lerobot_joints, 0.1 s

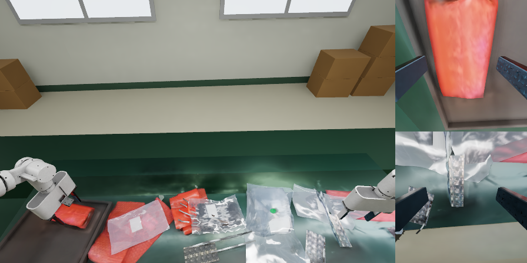R joints -67 35 70 -72 57 87 1, 395 -616 116, 0 -1 -100, -8 -100 0, 94. L joints -120 -51 143 -66 -52 67 82, 451 576 73, 0 0 -100, -98 21 0, 94. Torso joints 368. Base. Camera 58 2 879, 75 1 -66, 0 -100 -1
{"right_j1.pos": -67.1, "right_j2.pos": 35.0, "right_j3.pos": 70.3, "right_j4.pos": -72.4, "right_j5.pos": 57.2, "right_j6.pos": 86.7, "right_j7.pos": 0.8, "right_grip.pos": 100, "left_j1.pos": -120.3, "left_j2.pos": -51.4, "left_j3.pos": 143.1, "left_j4.pos": -66.1, "left_j5.pos": -51.9, "left_j6.pos": 67.1, "left_j7.pos": 82.0, "left_grip.pos": 100, "t1.pos": 368.0, "forward.pos": 0.0, "left.pos": 0.0, "turn_left.pos": 0.0}

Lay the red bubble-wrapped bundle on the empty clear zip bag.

{"right_j1.pos": -67.1, "right_j2.pos": 35.0, "right_j3.pos": 70.3, "right_j4.pos": -72.4, "right_j5.pos": 57.2, "right_j6.pos": 86.7, "right_j7.pos": 0.8, "right_grip.pos": 100, "left_j1.pos": -119.5, "left_j2.pos": -51.4, "left_j3.pos": 143.4, "left_j4.pos": -67.1, "left_j5.pos": -50.9, "left_j6.pos": 66.4, "left_j7.pos": 81.7, "left_grip.pos": 100, "t1.pos": 368.0, "forward.pos": -0.1, "left.pos": 0.1, "turn_left.pos": 0.0}
